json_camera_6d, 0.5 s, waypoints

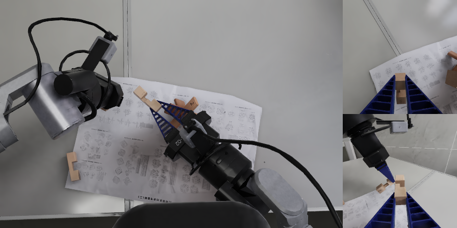R -32 -15 1030, -73 -64 23, 67 -72 15, 19. L -135 -66 1082, 28 -19 94, 88 44 -17, 19. Camera 1129, 0 -20 -98
{"right": {"position": [-0.032, -0.015, 1.030], "rotation": [-0.074, -0.267, -0.961, 0.674, -0.723, 0.150], "gripper": 0.019}, "left": {"position": [-0.135, -0.066, 1.082], "rotation": [0.383, -0.877, -0.290, 0.881, 0.441, -0.172], "gripper": 0.019}}

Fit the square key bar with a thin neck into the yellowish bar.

{"right": {"position": [-0.048, -0.015, 1.031], "rotation": [-0.071, -0.267, -0.961, 0.673, -0.724, 0.151], "gripper": 0.000}, "left": {"position": [-0.113, -0.085, 1.041], "rotation": [0.164, -0.501, -0.850, 0.781, 0.592, -0.198], "gripper": 0.000}}
